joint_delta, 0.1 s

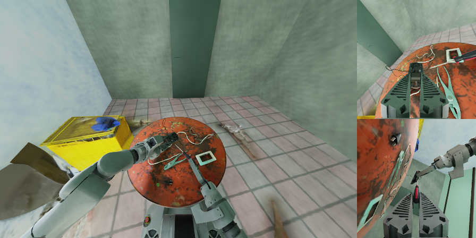R joints -110 -20 -19 -121 -117 -18 -29, 309 -41 134, 91 42 4, -22 38 90, 20. L joints 84 39 2 -153 10 44 -27, 444 97 137, 73 -45 -52, -68 -58 -45, 32. Base. Camera 52 26 624, 78 0 -63, 0 -100 0

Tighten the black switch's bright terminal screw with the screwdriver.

R526514490515471492508480 L500500500500500500500468 B500500500
